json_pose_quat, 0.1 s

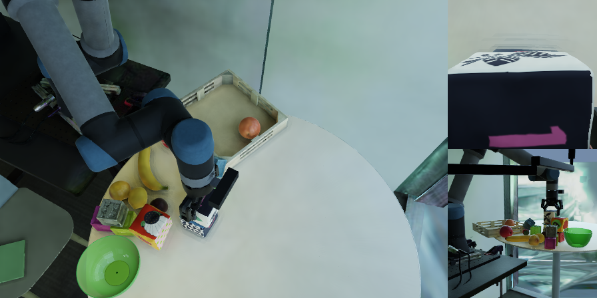R 605 -208 136, 0 0 -100, -5 -100 0, 85. Camera 802 -492 924, -23 49 -84, 90 43 0
{"arm": {"position": [0.605, -0.208, 0.136], "rotation": [0.002, 1.000, -0.027, 0.001], "gripper": 0.085}}

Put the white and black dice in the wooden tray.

{"arm": {"position": [0.605, -0.207, 0.136], "gripper": 0.081}}
